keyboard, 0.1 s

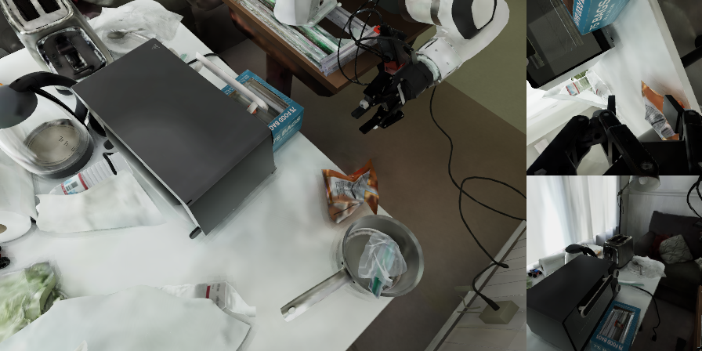R 226 519 399, -76 42 -50, 54 83 -12, 53. Camera 623, 1 89 45, 100 -1 0

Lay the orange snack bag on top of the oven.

> d11 f5 s8 q1 j1
